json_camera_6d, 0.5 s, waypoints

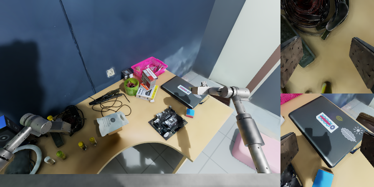R 397 -26 912, 0 -7 100, 100 -1 0, 78. L -465 223 813, -3 40 92, 100 2 3, 58. Base. Camera 862, 0 -69 -73
{"right": {"position": [0.397, -0.026, 0.912], "rotation": [-0.008, -0.998, -0.067, 1.000, -0.009, 0.000], "gripper": 0.078}, "left": {"position": [-0.465, 0.223, 0.813], "rotation": [0.009, -0.918, 0.397, 0.999, 0.021, 0.027], "gripper": 0.058}, "base": [0.000, 0.000, 0.000]}

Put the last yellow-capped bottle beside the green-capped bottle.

{"right": {"position": [0.397, -0.026, 0.912], "rotation": [-0.008, -0.998, -0.067, 1.000, -0.008, 0.000], "gripper": 0.078}, "left": {"position": [-0.628, 0.161, 0.893], "rotation": [-0.260, -0.925, 0.275, 0.959, -0.215, 0.185], "gripper": 0.058}, "base": [0.000, 0.000, -0.001]}
